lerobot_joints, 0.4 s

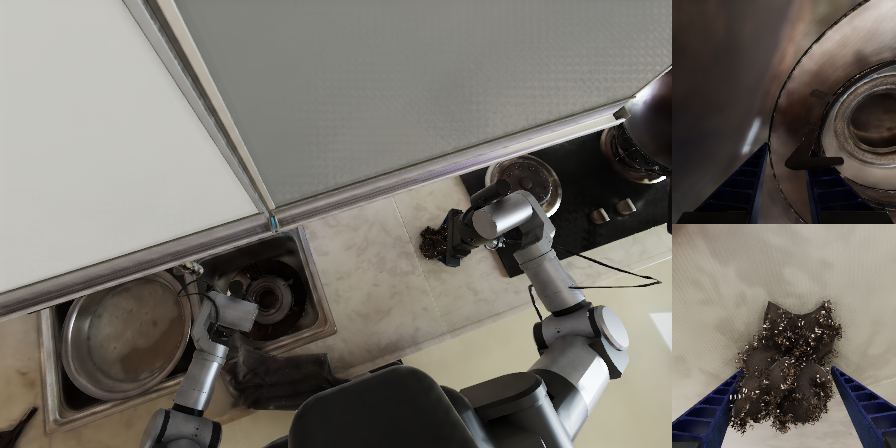R joints -13 -56 3 -94 -65 86 35, 329 -386 16, 6 11 -99, -89 45 0, 90. L joints -27 28 -34 -79 24 86 32, 315 258 -135, 2 21 -98, 41 -89 -19, 36. Camera 200 -23 967, 28 -10 -95, -32 -95 0
{"right_j1.pos": -13.4, "right_j2.pos": -56.2, "right_j3.pos": 2.6, "right_j4.pos": -93.6, "right_j5.pos": -64.6, "right_j6.pos": 85.8, "right_j7.pos": 35.2, "right_grip.pos": 87, "left_j1.pos": -26.6, "left_j2.pos": 28.2, "left_j3.pos": -34.2, "left_j4.pos": -78.6, "left_j5.pos": 23.6, "left_j6.pos": 85.5, "left_j7.pos": 31.8, "left_grip.pos": 35}

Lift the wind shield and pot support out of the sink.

{"right_j1.pos": -13.7, "right_j2.pos": -56.1, "right_j3.pos": 2.8, "right_j4.pos": -93.4, "right_j5.pos": -64.5, "right_j6.pos": 85.8, "right_j7.pos": 35.3, "right_grip.pos": 39, "left_j1.pos": -26.2, "left_j2.pos": 27.7, "left_j3.pos": -33.7, "left_j4.pos": -76.2, "left_j5.pos": 24.4, "left_j6.pos": 81.3, "left_j7.pos": 33.3, "left_grip.pos": 0}
